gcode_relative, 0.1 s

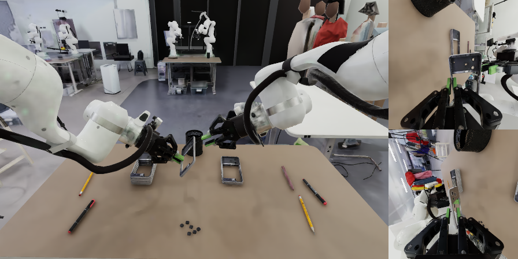R 567 -44 194, 8 88 -47, -12 -46 -88, 17. L 553 54 123, 2 -82 -58, 2 -58 82, 5. Camera -104 -9 585, 89 1 -46, 1 -100 0

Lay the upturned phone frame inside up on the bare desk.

T1 G91 G1 X0.2 Y-2.2 Z-7.9 A-4.9 B0.9 C-1.2 S15.7
T2 G91 G1 X-2.4 Y0.6 Z-5.9 A5.5 B0.1 C0.1 S0.2
